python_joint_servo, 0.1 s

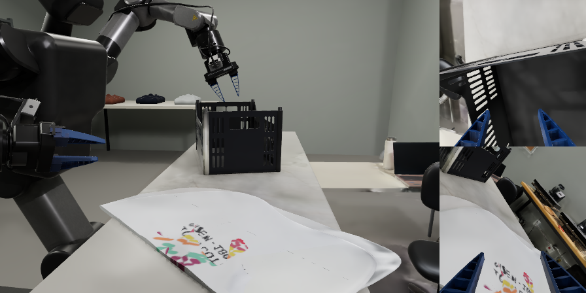R joints -31 -120 104 -133 -55 -66 -143, 244 -258 189, 74 66 -15, 55 -46 70, 60. L joints 20 144 26 -99 -45 -49 -24, 459 287 271, 39 -11 -91, -92 -8 -38, 49. Camera 590 -854 337, -14 97 -21, 99 15 0
right.servo_j([-0.549, -2.098, 1.818, -2.321, -0.961, -1.155, -2.487])
right.gripper.move(0.060)
left.servo_j([0.345, 2.508, 0.455, -1.725, -0.781, -0.858, -0.418])
left.gripper.move(0.049)

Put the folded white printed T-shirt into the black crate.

left.servo_j([0.329, 2.510, 0.492, -1.788, -0.751, -0.866, -0.404])
left.gripper.move(0.050)
